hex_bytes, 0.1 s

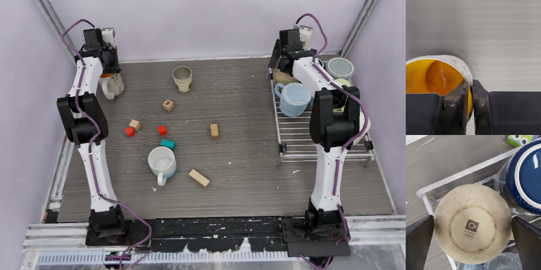R 287 809 746, 32 64 70, 91 0 -41, 89. L -380 832 786, 0 72 69, 100 -3 2, 7. Camera 942, -4 87 50, 100 5 0

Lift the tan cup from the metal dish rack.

800800800800800800000800800800800800800FFF
